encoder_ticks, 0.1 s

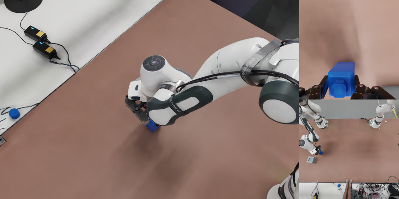R joints -1 22 6 -124 -3 145 -72, 558 55 67, 0 0 -100, 98 -18 0, 47. Camera 175 534 1227, 33 -39 -86, -76 -64 0
2041,2295,2115,637,2019,3698,1230,47

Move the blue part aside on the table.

2040,2287,2115,644,2020,3683,1228,8
